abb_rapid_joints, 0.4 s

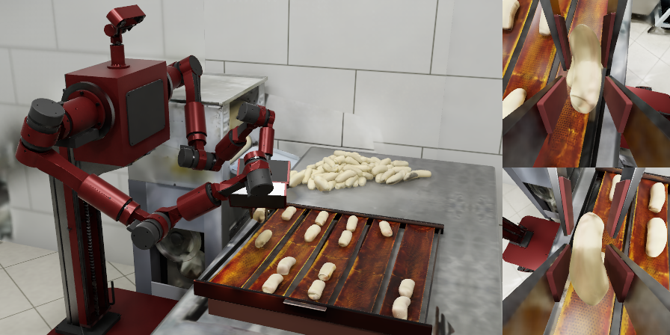R joints 153 -92 -95 -60 48 120 -75, 504 -100 130, -16 58 -80, 97 26 0, 36. L joints -117 -129 118 -92 -5 106 35, 496 -59 131, 12 -58 -80, -98 -21 0, 40. Camera 1028 -1617 860, -32 88 -34, 94 34 0
T_ROB_R: MoveAbsJ [152.7,-91.9,-95.0,-59.6,47.9,120.3,-75.5], vmax, fine, tool0;
T_ROB_R: g_MoveTo 35.9;
T_ROB_L: MoveAbsJ [-116.7,-129.2,118.1,-92.0,-5.2,105.7,35.0], vmax, fine, tool0;
T_ROB_L: g_MoveTo 40.2;

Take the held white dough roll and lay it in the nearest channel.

T_ROB_R: g_MoveTo 33.0;
T_ROB_L: MoveAbsJ [-119.3,-130.0,116.8,-94.4,-6.0,109.8,33.9], vmax, fine, tool0;
T_ROB_L: g_MoveTo 40.7;
